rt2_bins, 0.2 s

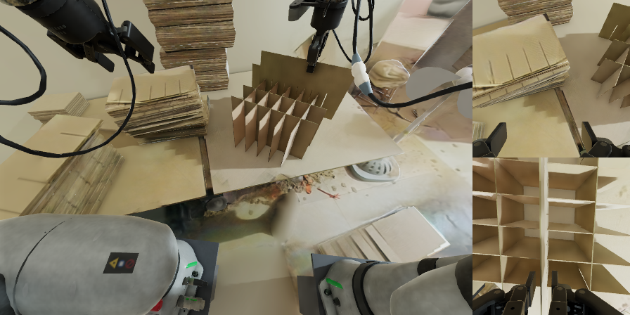R 599 -141 278, 0 -1 -100, 91 -41 0, 23. L 348 304 404, 48 2 -88, -1 -100 -3, 89. Camera 11 32 588, 55 10 -83, 11 -99 -5

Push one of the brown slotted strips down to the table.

0 127 128 129 128 128 128 192 128 128 128 128 128 128 1
